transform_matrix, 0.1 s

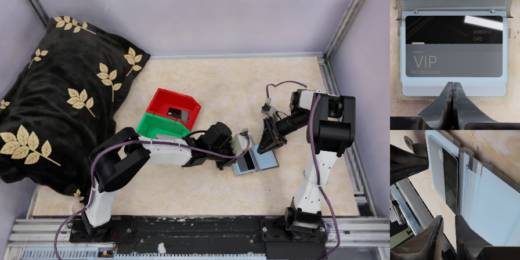R 272 -230 44, -18 80 -57, 13 -56 -82, 12. L 238 -136 27, 18 -73 -66, -97 -24 0, 0. Camera -161 -34 953, 49 4 -87, 0 -100 -4
right matrix: 0.976 0.127 -0.178 0.272 0.219 -0.557 0.801 -0.230 0.002 -0.821 -0.571 0.044; gripper: 0.012
left matrix: 0.162 -0.971 0.178 0.238 -0.638 -0.241 -0.731 -0.136 0.752 0.005 -0.659 0.027; gripper: 0.000

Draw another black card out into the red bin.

right matrix: 0.974 0.123 -0.189 0.270 0.225 -0.560 0.798 -0.221 -0.008 -0.820 -0.573 0.036; gripper: 0.013
left matrix: 0.157 -0.971 0.182 0.241 -0.630 -0.241 -0.738 -0.146 0.760 0.001 -0.649 0.030
